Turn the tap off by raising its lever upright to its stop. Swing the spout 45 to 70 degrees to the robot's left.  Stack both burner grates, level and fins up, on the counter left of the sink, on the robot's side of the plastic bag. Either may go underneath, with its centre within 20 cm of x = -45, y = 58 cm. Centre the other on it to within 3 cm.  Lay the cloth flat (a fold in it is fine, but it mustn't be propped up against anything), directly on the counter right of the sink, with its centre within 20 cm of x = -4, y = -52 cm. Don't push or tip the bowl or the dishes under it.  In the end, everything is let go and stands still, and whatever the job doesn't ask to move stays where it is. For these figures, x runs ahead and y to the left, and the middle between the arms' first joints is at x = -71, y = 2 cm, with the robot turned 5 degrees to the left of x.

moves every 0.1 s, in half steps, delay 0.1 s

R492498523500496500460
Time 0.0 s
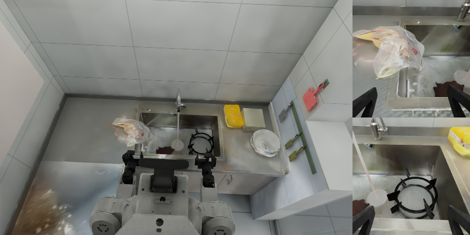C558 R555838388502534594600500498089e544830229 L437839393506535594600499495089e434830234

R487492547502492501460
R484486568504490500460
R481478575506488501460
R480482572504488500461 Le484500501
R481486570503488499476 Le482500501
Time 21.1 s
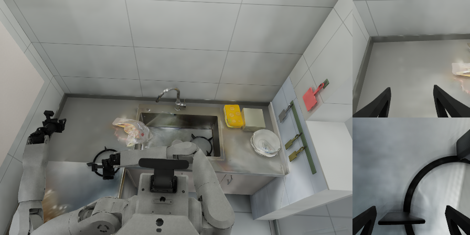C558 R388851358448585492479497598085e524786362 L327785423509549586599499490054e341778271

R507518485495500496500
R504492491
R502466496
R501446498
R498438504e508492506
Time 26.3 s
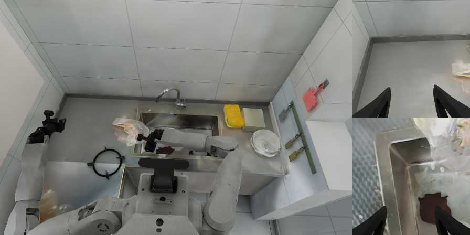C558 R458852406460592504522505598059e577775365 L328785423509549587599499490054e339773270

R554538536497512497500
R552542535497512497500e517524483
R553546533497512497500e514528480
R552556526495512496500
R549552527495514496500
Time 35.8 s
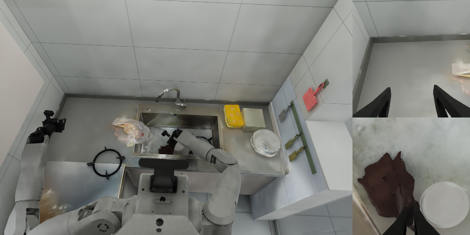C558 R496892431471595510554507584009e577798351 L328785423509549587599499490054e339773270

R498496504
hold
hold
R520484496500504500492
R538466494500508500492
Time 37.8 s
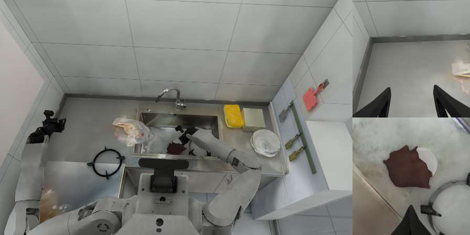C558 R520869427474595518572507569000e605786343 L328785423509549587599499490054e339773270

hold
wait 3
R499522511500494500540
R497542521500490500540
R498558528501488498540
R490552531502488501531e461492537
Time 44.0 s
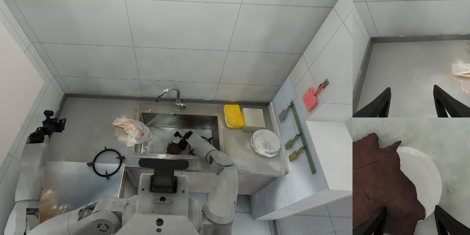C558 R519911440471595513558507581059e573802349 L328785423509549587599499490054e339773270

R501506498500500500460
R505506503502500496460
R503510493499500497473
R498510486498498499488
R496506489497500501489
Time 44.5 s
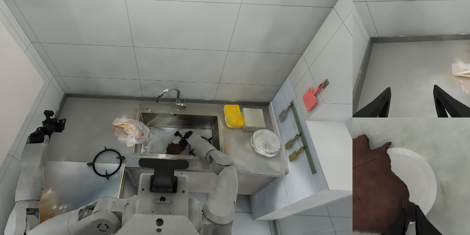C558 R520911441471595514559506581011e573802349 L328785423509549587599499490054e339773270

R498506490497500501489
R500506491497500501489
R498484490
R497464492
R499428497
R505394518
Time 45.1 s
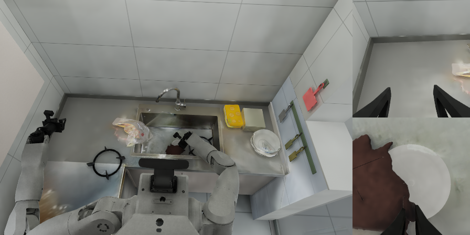C558 R518911437472595511558508581011e575802348 L328785423509549587599499490054e339773270

R509384528
R507384541508502502490
R504424535508502502490
R499460522
R497482516
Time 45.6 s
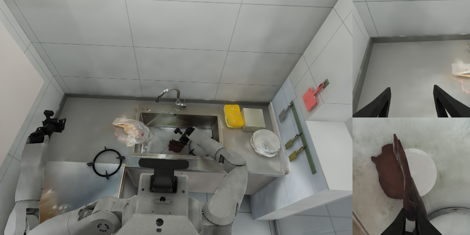C558 R520892437473595512558507581011e588795348 L328785423509549587599499490054e339773270

R495486511
R496484514
R496480518
R496484514
R498488510
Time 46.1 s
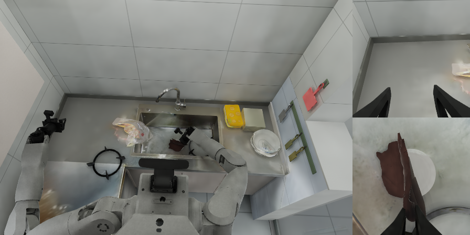C558 R520892437472595512559507581011e588795348 L328785423509549587599499490054e339773270

R499492506
hold
hold
hold
R500486500
R500470500
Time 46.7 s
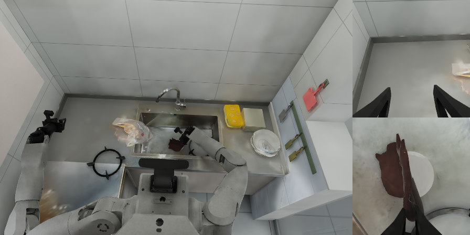C558 R519891438472595512558507581011e588794348 L328785423509549587599499490054e339773270

R501460503
R505456509
R506472507
R505488504e506486507
R504500502e502490505
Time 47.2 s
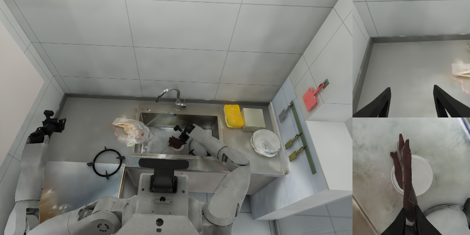C558 R518884438471595512558507581011e592792349 L328785423509549587599499490054e339773270

R505498504
R504500502
hold
R504502500
hold
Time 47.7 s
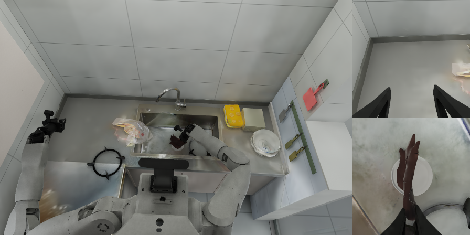C558 R519884438471595512558507581011e592790349 L328785423509549587599499490054e339773270

hold
hold
hold
hold
hold
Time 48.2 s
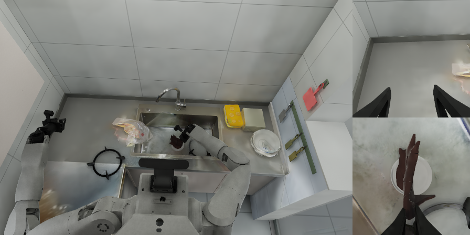C558 R519884438472595512558507581011e592790349 L328785423509549587599499490054e339773270

hold
hold
hold
R499470493499506502490
R495440487500512504490
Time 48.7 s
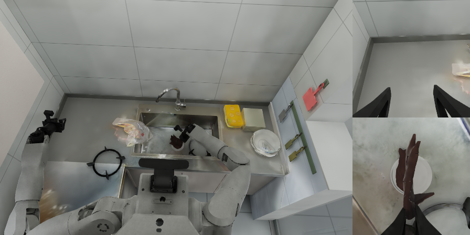C558 R519883438472595513559506581011e593790349 L328785423509549587599499490054e339773270

R501418478501516507490
R516416479503520503490
R533432471502518501490e564472472
R542448471500516500490e566450482
R556454475501516498490
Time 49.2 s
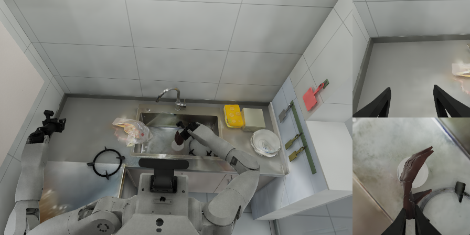C558 R520865435471594519570507571011e603788343 L328785423509549587599499490054e339773270

R562448489503516499490
R563452492503514499490e555456477
R566460491503514499490
R566460491503514497490
R566472482499514497490e547462471
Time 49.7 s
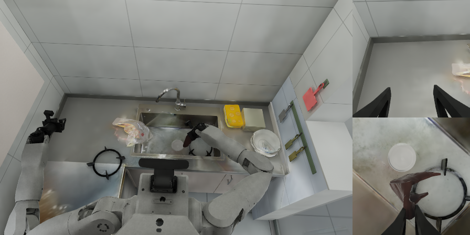C558 R535856430476594523578505562010e617778338 L328785423509549587599499490054e339773270

R567472480499514497490e546458473
R566460491503514499490
R566458491503516499490
R567460489501516498490
R565466484501518498490e538452471
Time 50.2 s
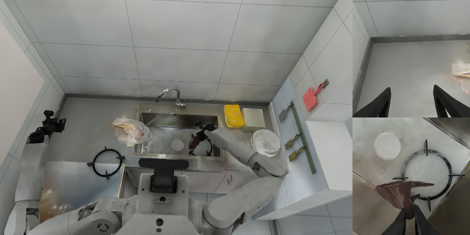C558 R553848425482595526587503550010e628770329 L328785423509549587599499490054e339773270

R566470482499518497490e537448473
R569458488501522498490
R570452493503524499490
R567456494503524499490
R562468485500524500490e528464464
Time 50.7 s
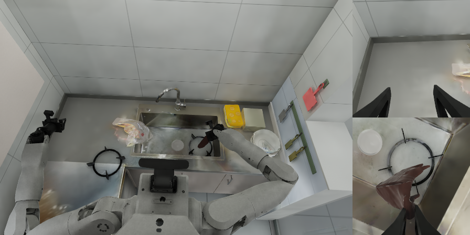C558 R567842421488595528594501535010e635762321 L328785423509549587599499490054e339773270

R563470483500528500490e527464466
R566458491503530499490
R566458491503530499490
R563462487502530501490
R566468486502530501490
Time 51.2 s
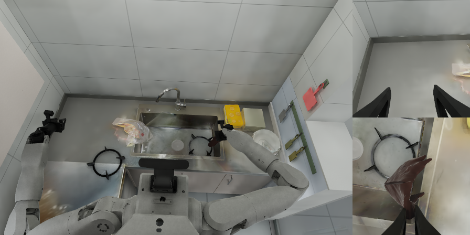C558 R585834417497596529600500509010e642755312 L328785423509549587599499490054e339773270

R568472485503530499491
R570488486501524498491
R568504485500518500491
R563524487500512500491
R559540488500508500491
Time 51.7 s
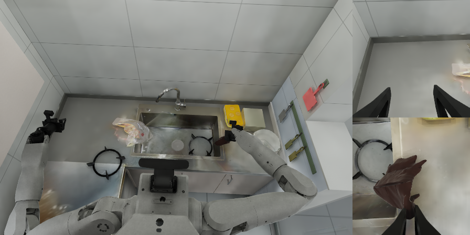C558 R601831414504595531599499489010e645752303 L328785423509549587599499490054e339773270

R557552487
R552554487
R552556487
R552552487
R547548489
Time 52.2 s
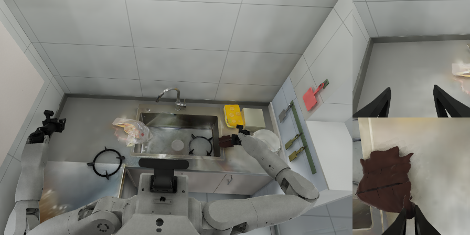C558 R614842412505595531599500487010e646753299 L328785423509549587599499490054e339773270

R544544490
R544542490
R544542490
R545544488
R545544488
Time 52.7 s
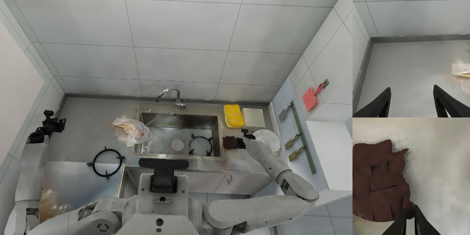C558 R624851410504595531599500487010e647754298 L328785423509549587599499490054e339773270

R541548484
R540550481e497520492
R524532487497500501525e499516493
R509524486497500501525
R499514493497500501520
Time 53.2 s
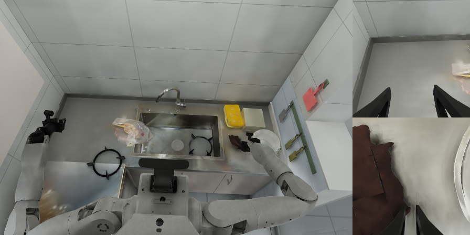C558 R635858408505595532599499486021e646756296 L328785423509549587599499490054e339773270

R492510494
R491508496
R491508496
R491508496
R493484492
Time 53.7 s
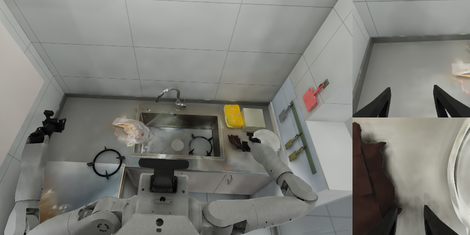C558 R635859408506595532599499486032e646756296 L328785423509549587599499490054e339773270

R493458486
R497426483
R509404485
R517390486505502498500
R515388487505502498500
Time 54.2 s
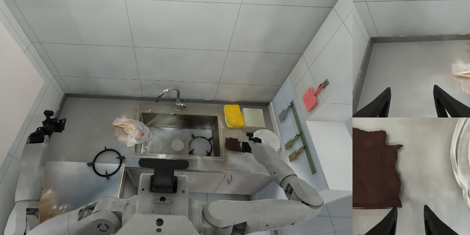C558 R631851402503596528599500487032e648752291 L327785423509549587599499490054e339773270

R510408483
R507426485
R507456494
R506480501
R505490504
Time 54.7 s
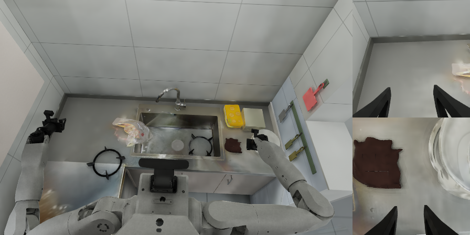C558 R633832399504596529599500486032e650745282 L327785423509549587599499490054e339773270

R505492504
R505492504
R506492507
R505494504
R501496503
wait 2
R479510508500492500540
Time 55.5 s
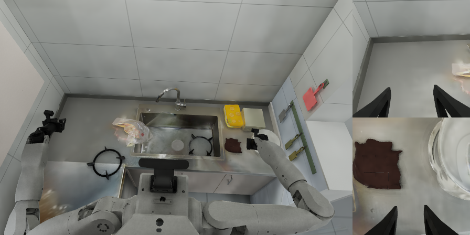C558 R633831399504595530599500486032e650745282 L327785423509549587599499490054e339773270

R457520513500486500540
R434528518500482500539
R423530519499480502520
R424536516499480502509
R430538514499480502500
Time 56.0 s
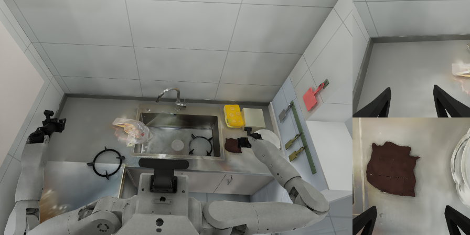C558 R623834404502595531600499498084e649748288 L327785423509549587599499490054e339773270

R430536514499480502500
R429534516497482501500
R428532517497484501500
R428532517499482502500
R431534516499482502500
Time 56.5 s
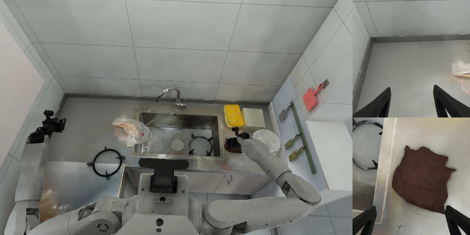C558 R606842408496595531599499513085e647753297 L327785423509549587599499490054e339773270

R433536515498484499500
R432536515498486499500
R427534515499484502500
R429534516499484502500
R433534515497486501500
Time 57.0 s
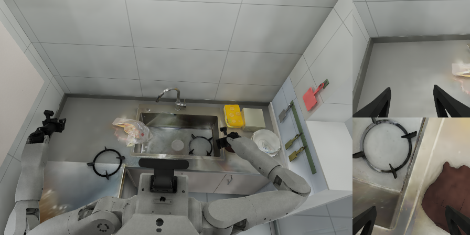C558 R590849412493595530596499527085e642759307 L327785423509549587599499490054e339773270

R432536515497486501500
R429536516499486502500
R432540513499488502500
R433542511498488499500
R436546510498490499500
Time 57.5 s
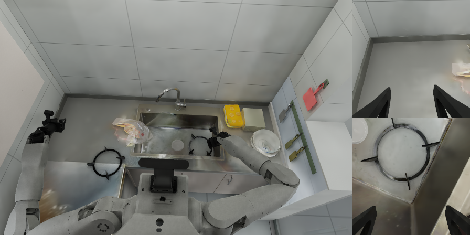C558 R575857417490595528593499537085e636766317 L327785423509549587599499490054e339773270

R434546509497490501500
R437550508497492501500
R441552508497492501500
R441554508498492499500
R440554505498494499500
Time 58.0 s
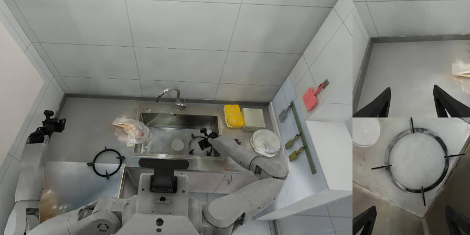C558 R562868420488596526590499543085e628773326 L327785423509549587599499490054e339773270

R440554505497492501500
R442556506497492501500
R463536503
R467530500500494500500
R469530501500490500500
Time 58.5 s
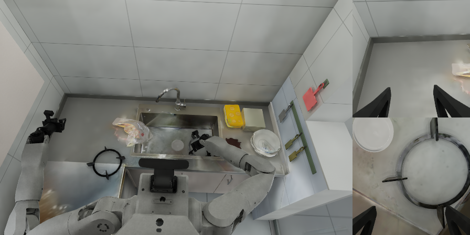C558 R549879422487596525588500548085e619780333 L327785423509549587599499490054e339773270

R474534503498492499500
R475522502
R478516501499494502500
R482518501500492500500
R487518500e487518500
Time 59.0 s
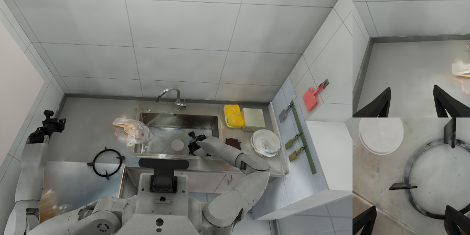C558 R544884422486596523585500553085e615782336 L327785423509549587599499490054e339773270

R487516499500496500500e488518497
R484518492499496502500
R486516496499494502500
R487514499
R492512498
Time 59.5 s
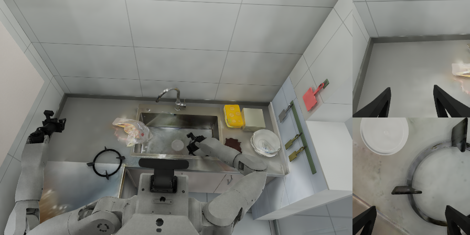C558 R542888422485596523583499556085e613785337 L327785423509549587599499490054e339773270

R493506501
R496502500
hold
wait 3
R496526498
R495552496
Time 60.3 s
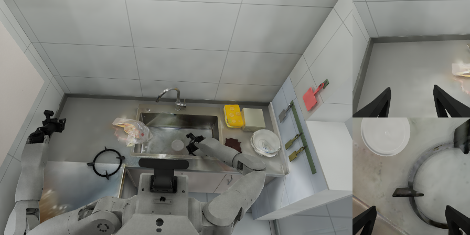C558 R541889423485596523582499557085e611786338 L327785423509549587599499490054e339773270

R492572490
R488580479
R489568486e467550487
R492554494e472546485
R496536489497502501460
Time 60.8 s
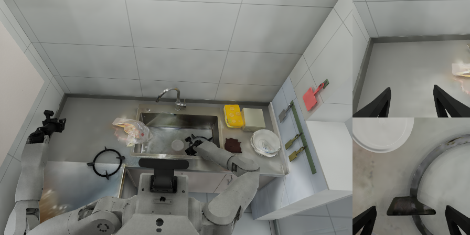C558 R540904422485596523582499557085e605793337 L327785423509549587599499490054e339773270

R499514493497502501460
R498500499500500500460
R497500497497500501460
R497500497497500501460
R498498499499500502460
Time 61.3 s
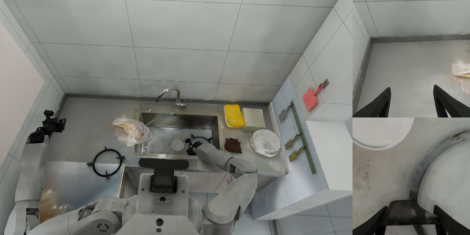C558 R540907421486596523582499557056e604796336 L327785423509549587599499490054e339773270

R498482499
R498466499
R497440501
R500418513
R506408529508500497490
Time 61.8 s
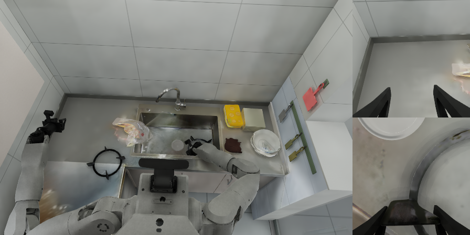C558 R539905416483597517582504557056e606794335 L327785423509549587599499490054e339773270

R512406545512502497490
R512434545512502497490
R509462537511500496490
R508484526509500495490
R504488520506500496490
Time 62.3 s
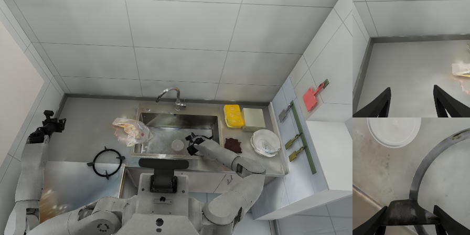C558 R539892417483597518582504557056e611789334 L327785423509549587599499490054e339773270

R502484523508500497490
R503482526508500497490
R502482525508500497490
R500484520505500498490
R499490511
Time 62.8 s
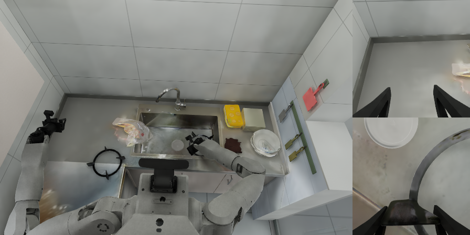C558 R540891419485597520582501557056e611789335 L327785423509549587599499490054e339773270

hold
hold
R502504496
R501504498
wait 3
R492472498500494500490
R481442498500488500490
R467418500501482503490
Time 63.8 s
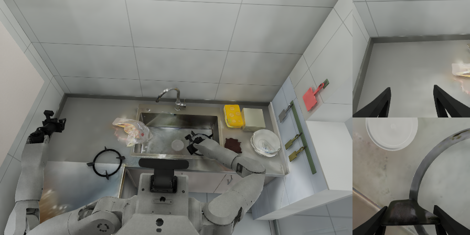C558 R539889418485597519581500559056e611788335 L327785423509549587599499490054e339773270

R465410508504482502490
R468416507504482500490
R462428496502482501490e511452525
R457438484499480502490e506454525
R451436482499480502490
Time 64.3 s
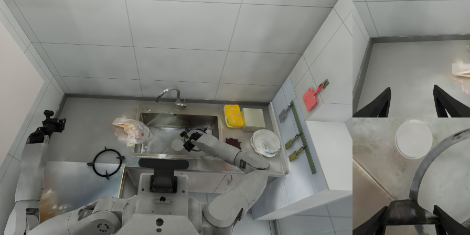C558 R530872417482597517570500571056e614779339 L327785423509549587599499490054e339773270

R446434488503480503490
R446440488504480502490
R446450479502480501490
R438456471499478502490
R433456469498478504490
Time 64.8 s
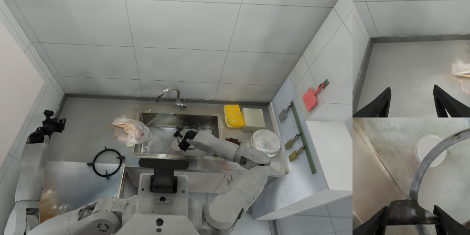C558 R519860412479597515557500582056e614772344 L327785423509549587599499490054e339773270

R433452473501478503490
R435450479502478501490
R436450477502478501490
R432450475501480503490
R430452474501480503490
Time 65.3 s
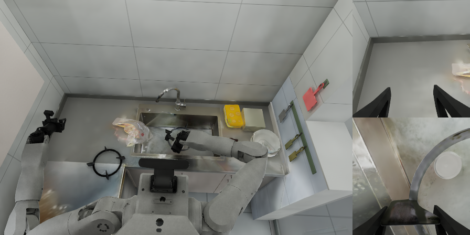C558 R506852405477597510543501590056e610765351 L327785423509549587599499490054e339773270

R432458471501478503490
R432460471499478502490
R432460471499480502490
R431460472502480501490
R429462472502480501490
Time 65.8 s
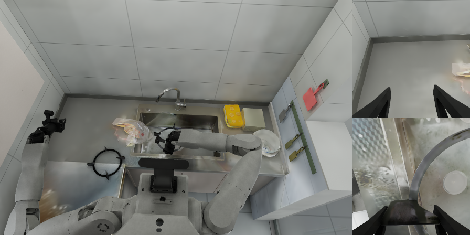C558 R490843397475597505525501597056e601756360 L327785423509549587599499490054e339773270

R430466470499480502490
R429470467499480502490
R431474468499480502490
R430476470500480500490
R428478469500482500490
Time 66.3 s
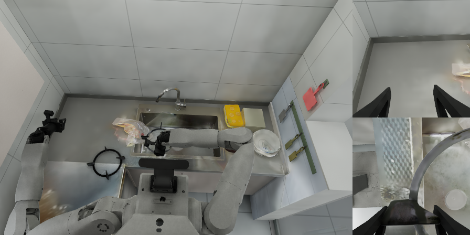C558 R476837390474597502511501599056e591751367 L327785423509549587599499490054e339773270

R425480472502482501490
R426480470499482502490
R428484469499482502490
R428486471499484502490
R428488471500484500490
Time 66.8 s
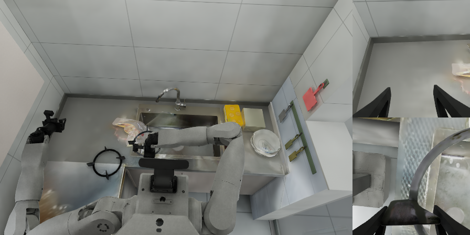C558 R457833382474597497494501600056e574748374 L327785423509549587599499490054e339773270

R426488470499484502490
R426488470499484502490e432504513
R424488469499482502490e431504510
R423492466499484502490
R423494466499484502490
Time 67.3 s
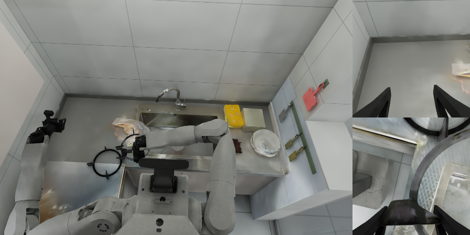C558 R443831376475597494481501598056e560747377 L327785423509549587599499490054e339773270

R424494465499484502490
R424494465499484502490
R425498467499484502490
R427500468500484500490
R427500468500484500490e428516493
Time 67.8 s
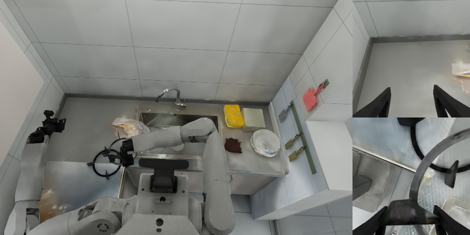C558 R426831368475596491468501595056e543746378 L327785423509549587599499490054e339773270

R426498465499484502490e430524490
R423500462497486503490
R427504462496484500490
R431510464497484501490
R435516470499486502490e441540479
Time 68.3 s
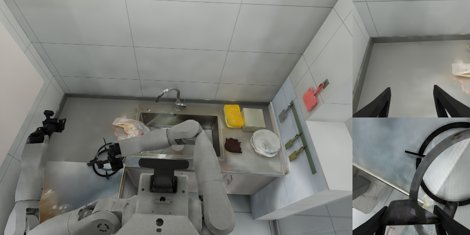C558 R408832360477596487455501589056e524748376 L327785423509549587599499490054e339773270

R460532481500494500490e469566481
R482550487
R505554489495502497490
R503534497e507552490
R493506501498500504531e506538492
